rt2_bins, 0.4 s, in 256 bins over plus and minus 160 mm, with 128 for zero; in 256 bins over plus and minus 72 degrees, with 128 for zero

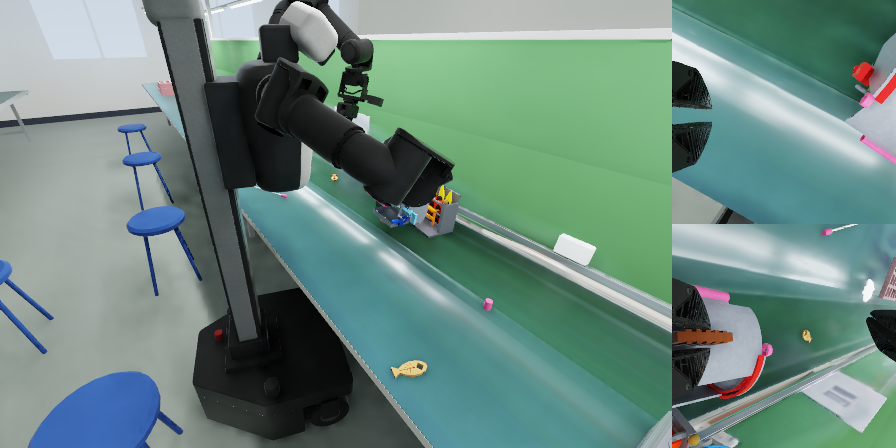R 368 3 208, 4 89 -46, 91 17 39, 16. L 263 223 282, -24 -13 -96, -68 -68 27, 10. Camera -78 -940 647, 23 83 -51, 96 -27 0

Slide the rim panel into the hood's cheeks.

0 140 130 132 125 146 128 212 128 128 128 128 128 128 227
